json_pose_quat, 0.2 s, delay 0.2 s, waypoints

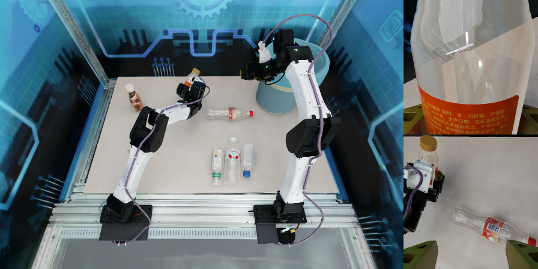R 493 -189 277, 46 48 -75, 30 -88 -38, 54. L 603 85 88, 89 28 -36, 2 -81 -58, 56. Camera -116 0 852, 50 0 -86, 0 -100 -1
{"right": {"position": [0.493, -0.189, 0.277], "rotation": [0.229, -0.931, -0.092, -0.269], "gripper": 0.054}, "left": {"position": [0.603, 0.085, 0.088], "rotation": [0.265, -0.812, 0.150, -0.498], "gripper": 0.056}}

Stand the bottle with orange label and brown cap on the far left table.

{"right": {"position": [0.394, -0.164, 0.174], "rotation": [0.135, -0.990, 0.051, -0.009]}, "left": {"position": [0.621, 0.176, 0.105], "rotation": [0.230, -0.716, -0.133, -0.646], "gripper": 0.015}}
